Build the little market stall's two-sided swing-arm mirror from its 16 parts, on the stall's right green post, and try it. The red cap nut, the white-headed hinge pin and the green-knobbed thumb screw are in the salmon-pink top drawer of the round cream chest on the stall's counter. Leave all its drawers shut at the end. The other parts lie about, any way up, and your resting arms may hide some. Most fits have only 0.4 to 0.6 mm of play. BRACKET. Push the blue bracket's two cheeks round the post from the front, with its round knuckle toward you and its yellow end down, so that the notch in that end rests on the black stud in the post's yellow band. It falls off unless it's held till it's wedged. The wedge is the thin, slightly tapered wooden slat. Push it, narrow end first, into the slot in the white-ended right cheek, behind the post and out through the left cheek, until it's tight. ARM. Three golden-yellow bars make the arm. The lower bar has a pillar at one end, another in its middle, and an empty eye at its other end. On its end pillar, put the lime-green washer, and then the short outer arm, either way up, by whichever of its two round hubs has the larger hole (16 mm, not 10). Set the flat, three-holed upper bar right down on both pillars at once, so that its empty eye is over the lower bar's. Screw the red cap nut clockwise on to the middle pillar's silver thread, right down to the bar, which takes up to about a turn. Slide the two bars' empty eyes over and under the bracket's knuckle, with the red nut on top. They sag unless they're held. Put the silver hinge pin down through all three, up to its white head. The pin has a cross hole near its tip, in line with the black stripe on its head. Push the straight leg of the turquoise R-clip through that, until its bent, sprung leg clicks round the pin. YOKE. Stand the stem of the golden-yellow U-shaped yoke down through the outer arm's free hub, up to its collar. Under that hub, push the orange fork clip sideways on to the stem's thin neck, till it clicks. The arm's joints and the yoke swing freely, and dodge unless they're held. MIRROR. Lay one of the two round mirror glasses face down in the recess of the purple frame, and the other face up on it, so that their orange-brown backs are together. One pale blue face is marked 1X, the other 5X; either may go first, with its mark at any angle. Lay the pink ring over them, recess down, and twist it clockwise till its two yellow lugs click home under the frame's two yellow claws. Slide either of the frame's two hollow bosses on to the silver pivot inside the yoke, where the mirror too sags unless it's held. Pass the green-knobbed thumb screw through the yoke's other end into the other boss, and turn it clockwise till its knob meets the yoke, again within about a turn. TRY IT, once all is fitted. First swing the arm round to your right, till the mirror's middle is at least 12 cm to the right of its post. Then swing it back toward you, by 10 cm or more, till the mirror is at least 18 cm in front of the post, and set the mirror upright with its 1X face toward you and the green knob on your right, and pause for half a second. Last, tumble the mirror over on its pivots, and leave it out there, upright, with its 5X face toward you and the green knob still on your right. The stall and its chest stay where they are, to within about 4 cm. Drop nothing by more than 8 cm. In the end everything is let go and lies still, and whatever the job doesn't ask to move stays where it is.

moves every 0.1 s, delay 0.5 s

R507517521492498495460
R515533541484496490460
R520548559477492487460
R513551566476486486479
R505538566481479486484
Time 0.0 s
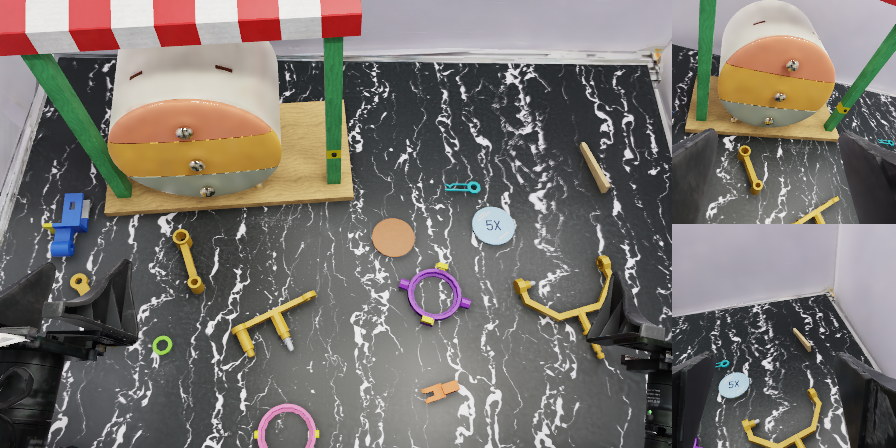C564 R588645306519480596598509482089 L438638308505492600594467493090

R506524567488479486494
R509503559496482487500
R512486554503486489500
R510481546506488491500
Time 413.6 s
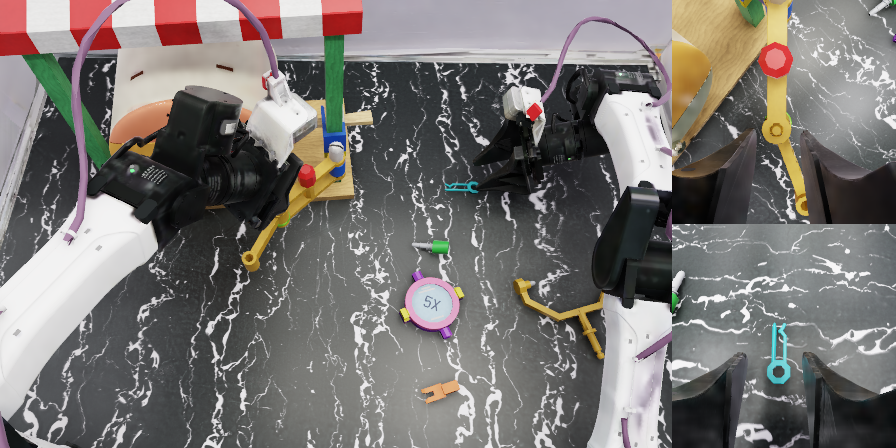C564 R557700374407536501502502600043 L484668346551570549571498429033

hold
hold
hold
hold
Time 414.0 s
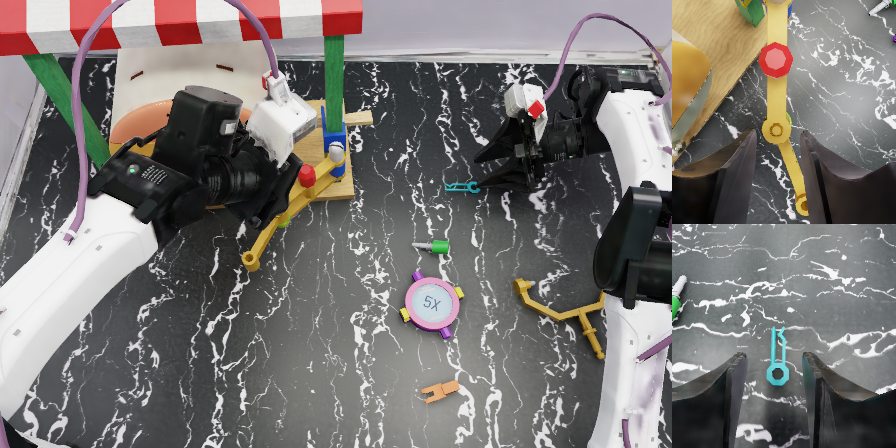C564 R557698374407536502502501600043 L484668346551570549571498429033

hold
R498511501
R495518501
R495520500
R497521500
R496516502
R496515501
R496515500
R496515498
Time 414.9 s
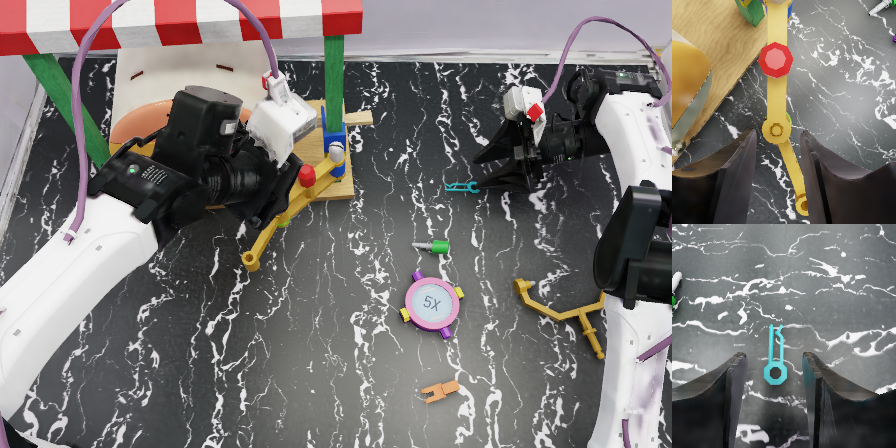C564 R557702374407536502502501600043 L484668346551570549571498429033

R496514498
R496515497
R496515497
R496516497
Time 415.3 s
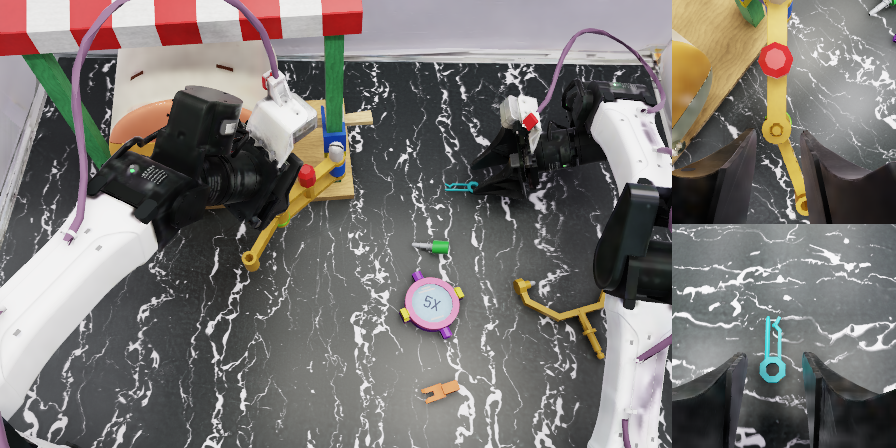C564 R557705375407536503503499600043 L484668346551570549571498429033

R495515496497500501500
R496514496496500501500
R496513495496500501500
R496511495496500501500
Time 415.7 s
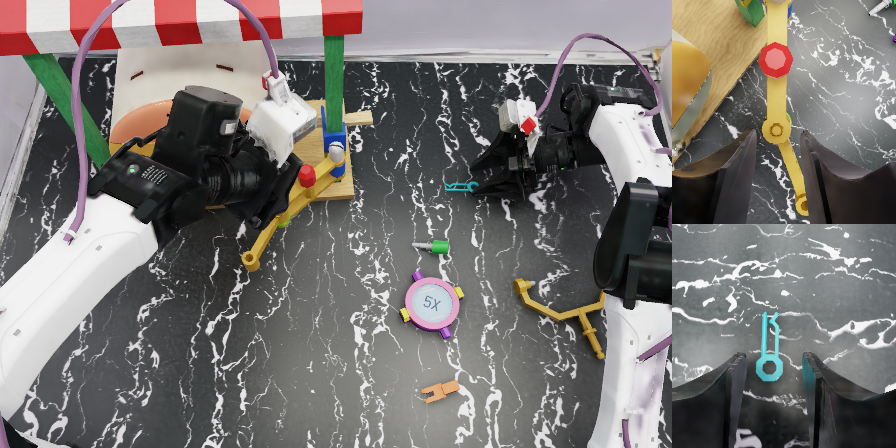C564 R557707375407536503503497600043 L484668346551570549571498429033

R496511495496500501500
R496511495496500501500
R496511496496500500500
R496509497
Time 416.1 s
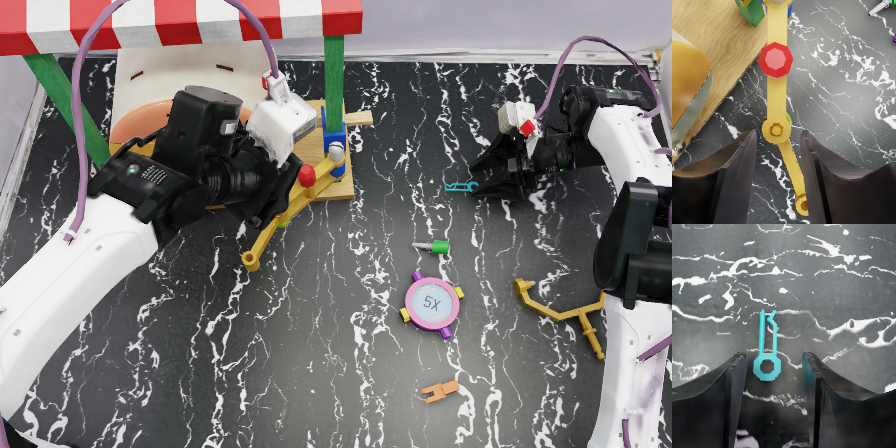C564 R557707376407536504503497600043 L484668346551570549571498429033

R498507498
R500506498
R501505499
R501505499
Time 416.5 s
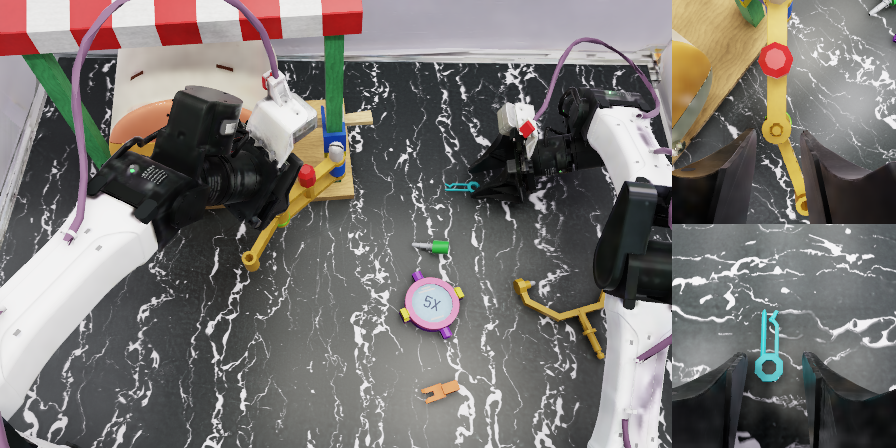C564 R557708375407536503503498600043 L484668346551570549571498429033

R501504499
R501504499
R501502500
hold
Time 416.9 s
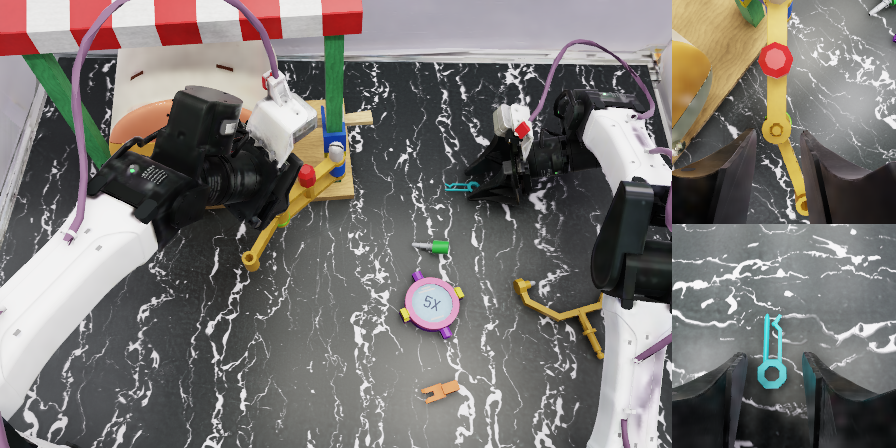C564 R556709375407536503503499600043 L484668346551570549571498429033

hold
hold
hold
R501501500500500500460
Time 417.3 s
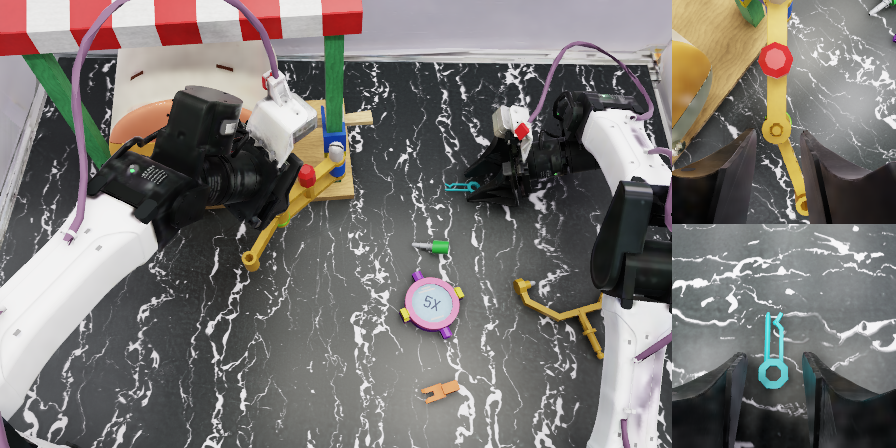C564 R556710374407536502503500600043 L484668346551570549571498429033

R501501500500500500460
R502501500500500500471
R502501500500500499481
R501501500500500499481
R500501500500500499481
hold
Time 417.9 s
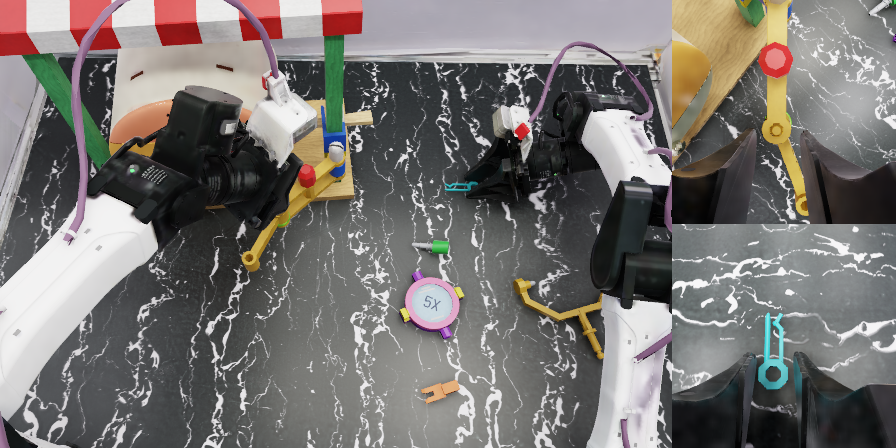C564 R555710374406535503503500600020 L484668346551570549571498429033

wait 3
R500485499 L504500497504497501500
R499469499 L508499494509494502500
R481456492501502499490 L510499492513490503500
R463444487501504499490 L512494492517489503500
R440437481504506499490 L511489498521486501500
R423432488511507499490 L508488502522483500500
R418437494513509500490 L507488503523481499500
R421445499512512501490 L508487503523480498500
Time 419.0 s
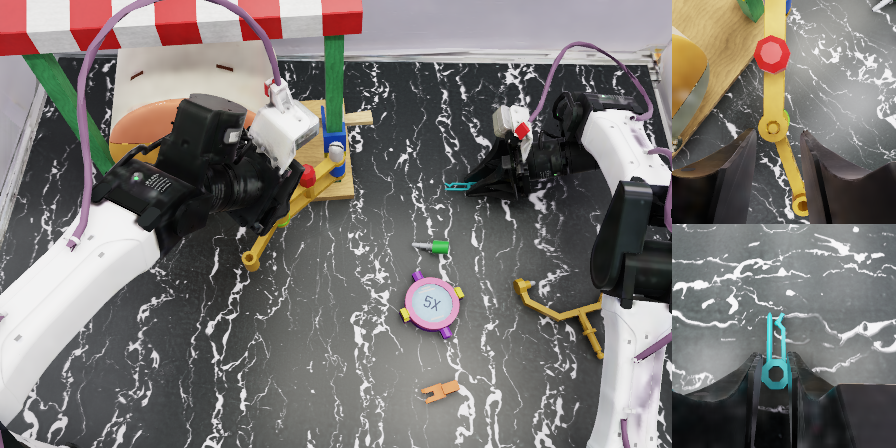C564 R555709374406535502504504600020 L485671342548571552572502431033

R441457510510512502490 L508486502524478496500
R457465517509511502490 L508485501525477494500
R473469521509509503490 L509483499527474491500
R484473519509507502490 L508482497529472489500
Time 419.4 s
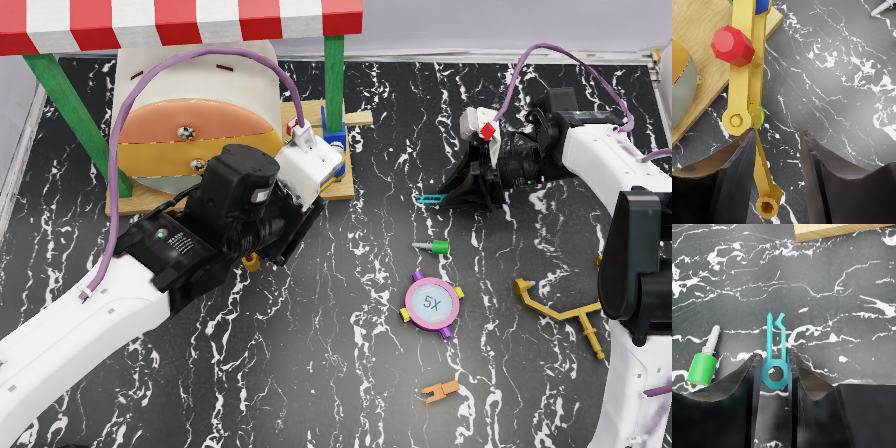C564 R538699362408538502506509599020 L489671338543565563576513436033

R487475514508504502490 L509480495530469485500
R488477511508502502490 L509482493530466482500
R488477508508501503490 L508499503528464479500
R490477508509500503490 L506514512527463477500
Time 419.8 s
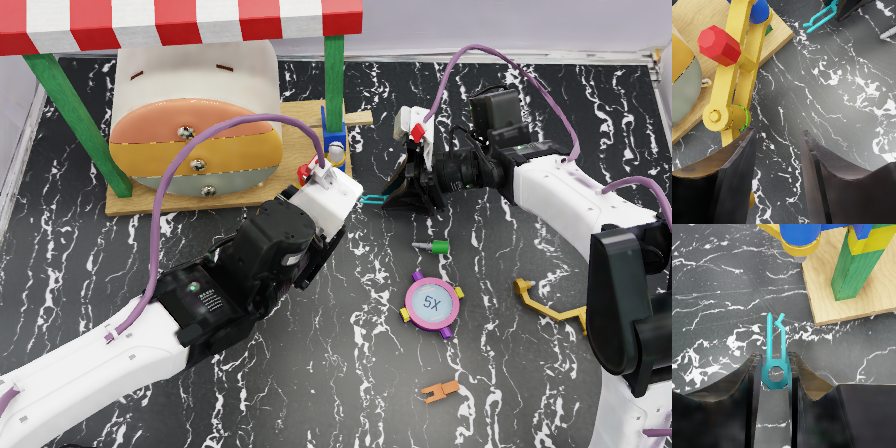C564 R518693360409540509513507599020 L495673333532550580584525451033

R493478508509500503490 L499531531522468479500
R495479508509500502490 L493539544517475481500
R495479507509500502490 L491540552514481482500
R495480507508500502490 L492539557513484483500
